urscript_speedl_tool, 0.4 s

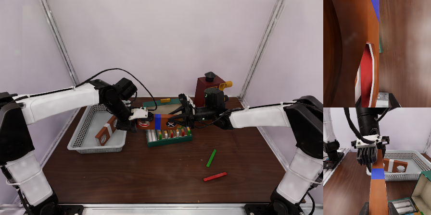R 40 442 474, -99 16 0, 0 -4 100, 21. L -119 500 468, 33 93 16, -1 17 -98, 32. Camera 659, 0 63 77, 100 0 0

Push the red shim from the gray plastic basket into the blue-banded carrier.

speedl(in_tool([0.022, 0.031, -0.006, 0.01, -0.02, 0.03]), a=5) # right
rq_move(255) # right
speedl(in_tool([-0.036, -0.004, -0.073, 0.31, 0.15, -0.36]), a=5) # left
rq_move(169) # left
